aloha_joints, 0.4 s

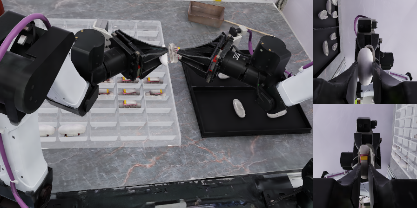R joints 26 94 28 66 -31 90, 301 -25 186, 54 84 0, -1 0 -100, 13. L joints -26 94 27 65 29 -90, 304 28 181, 57 -82 -2, 2 -1 100, 22. Camera -266 190 713, 61 -20 -77, -12 -98 16
[-0.461, 1.638, 0.473, 1.138, 0.501, -1.564, 0.26, 0.455, 1.649, 0.490, 1.148, -0.542, 1.567, 0.14]

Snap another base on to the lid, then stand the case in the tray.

[-0.461, 1.639, 0.473, 1.147, 0.498, -1.564, 0.00, 0.455, 1.647, 0.483, 1.135, -0.540, 1.566, 0.00]
